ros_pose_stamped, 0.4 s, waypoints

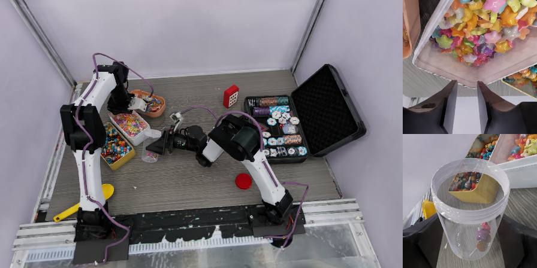R 294 134 80, 30 95 2, 69 -20 -70, 64. L 477 293 84, 9 9 -99, -98 21 -7, 27. Camera -194 -40 894, 54 -2 -84, -7 -100 -2
right_pose: {position: {x: 0.2937, y: 0.1341, z: 0.0798}, orientation: {x: -0.678, y: -0.171, z: -0.373, w: 0.610}}
right_gripper: {position: 0.0640}
left_pose: {position: {x: 0.4769, y: 0.2930, z: 0.0836}, orientation: {x: -0.629, y: 0.775, z: 0.008, w: 0.064}}
left_gripper: {position: 0.0268}

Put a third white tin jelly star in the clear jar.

right_pose: {position: {x: 0.2938, y: 0.1339, z: 0.0800}, orientation: {x: -0.678, y: -0.171, z: -0.373, w: 0.610}}
right_gripper: {position: 0.0224}
left_pose: {position: {x: 0.4770, y: 0.2968, z: 0.0339}, orientation: {x: -0.601, y: 0.797, z: 0.038, w: 0.034}}
left_gripper: {position: 0.0261}
